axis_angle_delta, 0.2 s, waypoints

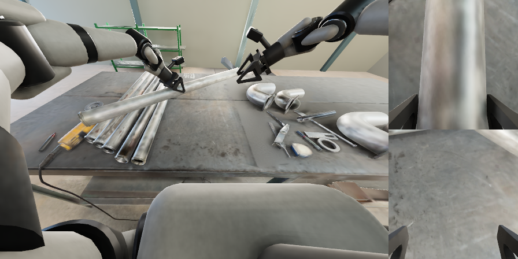R 513 -127 305, 22 68 -70, 96 -26 5, 75. L 607 125 202, 33 -54 -77, -76 -64 12, 57. Base. Camera 64 59 462, 70 -2 -72, 0 -100 2

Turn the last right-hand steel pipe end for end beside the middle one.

right position: -0.2 -0.4 -0.6; rotation: -0.40 0.77 -0.50 1.3; gripper: 7.6
left position: 1.5 1.3 -0.7; rotation: 0.01 -0.04 1.00 8.5; gripper: 1.6
base: 0.0 0.0 0.0
